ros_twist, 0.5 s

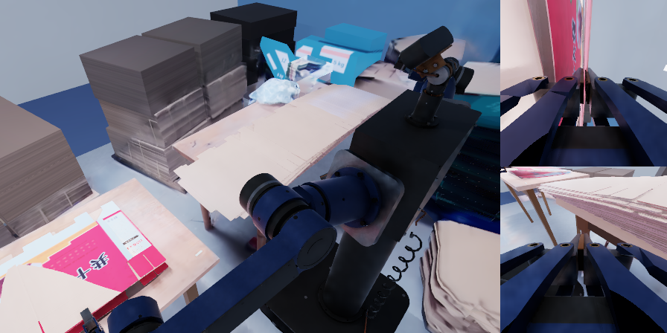R 242 -197 38, 61 61 -50, 71 -70 1, 0. L 390 762 50, 100 -2 -8, 8 0 100, 2. Camera -173 690 887, 53 -55 -65, -71 -70 0

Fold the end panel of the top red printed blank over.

right_twist: {linear: {x: 0.000, y: 0.000, z: 0.000}, angular: {x: 0.00, y: 0.00, z: 0.00}}
right_gripper: {position: 0.000}
left_twist: {linear: {x: 0.003, y: 0.002, z: 0.016}, angular: {x: 0.02, y: 0.28, z: -0.01}}
left_gripper: {position: 0.030}
